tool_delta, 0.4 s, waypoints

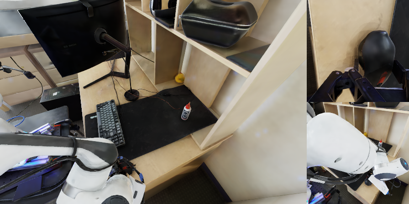R -152 648 143, -21 89 41, -39 -46 80, 61. Camera 672, 0 74 68, 100 0 0

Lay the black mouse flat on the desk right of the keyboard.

R501489499506501497459
